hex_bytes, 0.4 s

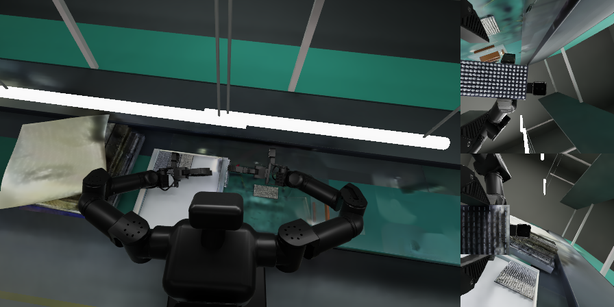R 22 1063 554, -98 7 17, 13 90 41, 67. L -63 1080 543, 100 -8 4, -6 -94 -35, 91. Camera 1260, 2 86 51, 100 -2 0

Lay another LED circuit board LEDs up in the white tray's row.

8437DF84B82181385E7A27DA83B8467EE80A8082B3
